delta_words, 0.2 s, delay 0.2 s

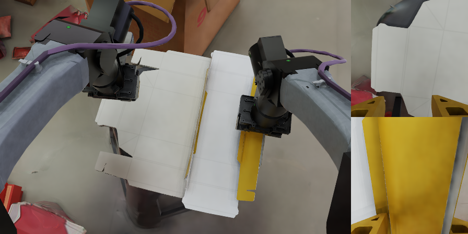R 175 676 222, 1 100 -1, 98 -1 -20, 35. L -118 594 279, 3 98 22, 99 -1 -10, 35. Camera 700, 0 94 34, 100 0 0

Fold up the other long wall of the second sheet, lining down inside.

R left 9 up 1 away 2 tipaway 0 close 29 L right 0 open 1
